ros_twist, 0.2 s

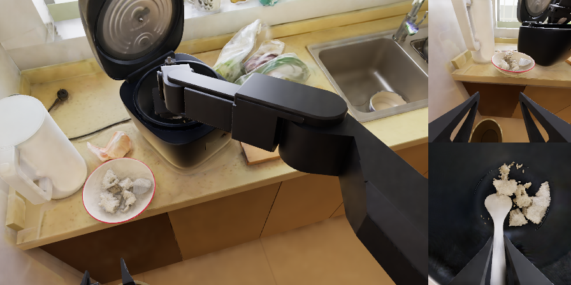R 628 31 151, 26 6 -96, -7 -99 -8, 16. L 307 253 89, 97 7 -24, 7 -100 0, 70. Camera 113 71 773, 54 -15 -83, -27 -96 0

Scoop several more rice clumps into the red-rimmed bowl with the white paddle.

right_twist: {linear: {x: -0.001, y: 0.000, z: 0.002}, angular: {x: 0.00, y: 0.00, z: 0.00}}
right_gripper: {position: 0.000}
left_twist: {linear: {x: 0.000, y: 0.000, z: 0.000}, angular: {x: 0.00, y: 0.00, z: 0.00}}
left_gripper: {position: 0.070}
